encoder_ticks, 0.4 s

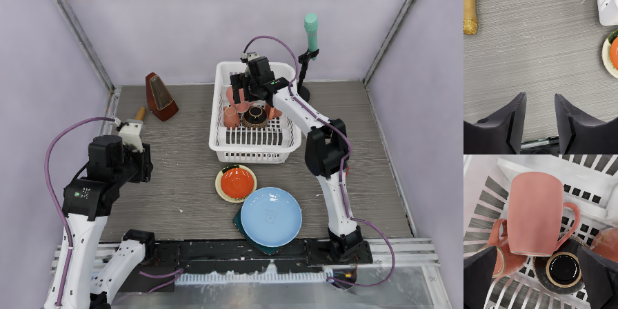R joints 26 132 121 -28 2 9, 550 -28 150, 70 33 -63, 34 -93 -10, 88. L joints -10 43 64 -60 -1 0, 197 272 267, 76 -12 -64, -16 -99 0, 33. Camera -176 16 958, 50 1 -87, -1 -100 -2
2349,3548,3420,1732,2065,2147,88,1935,2532,2773,1361,2040,2048,33

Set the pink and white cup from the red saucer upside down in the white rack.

2359,3733,3712,1582,2108,2204,88,1935,2532,2773,1361,2040,2048,32
